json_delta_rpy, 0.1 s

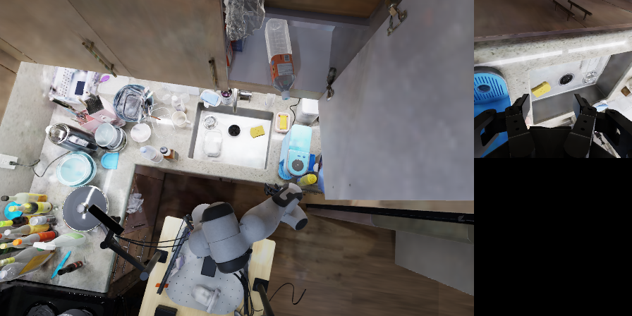R 277 -254 192, 49 40 -77, -15 91 38, 55. Camera 162 -82 1532, 17 4 -99, 21 -98 0

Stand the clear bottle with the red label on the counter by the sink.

{"arm": {"position": {"x": 6.7, "y": 11.9, "z": 19.6}, "rotation": {"roll": 0.5, "pitch": -0.7, "yaw": 0.8}}}
